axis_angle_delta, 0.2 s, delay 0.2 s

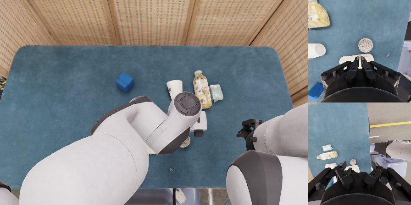R 335 -254 309, 1 0 -100, -100 3 -1, 85. L 428 -87 82, 0 0 -100, -100 -8 0, 7. Camera 250 -12 859, 36 2 -93, 8 -100 1

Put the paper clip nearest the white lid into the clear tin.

left position: -1.1 -3.5 -0.9; rotation: 0.93 -0.21 0.29 0.3; gripper: 0.0
